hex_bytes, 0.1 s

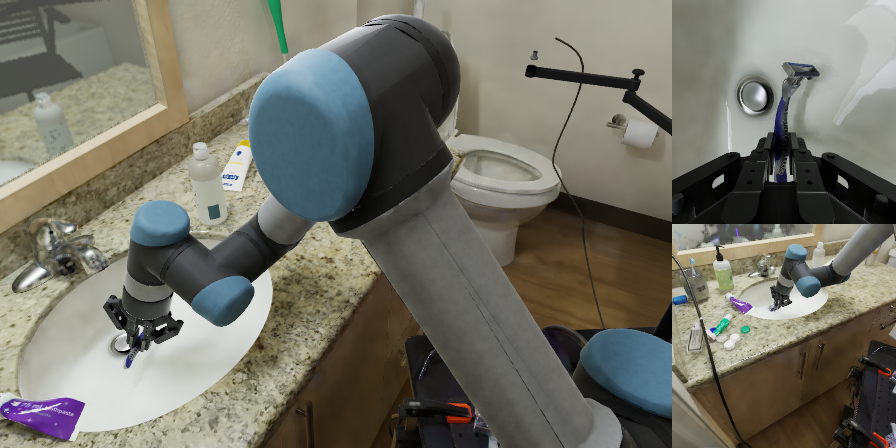R -338 719 590, -34 94 6, 93 34 -16, 12. Camera 631, 0 62 79, 100 0 0

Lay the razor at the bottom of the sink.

800800800800800800FFF
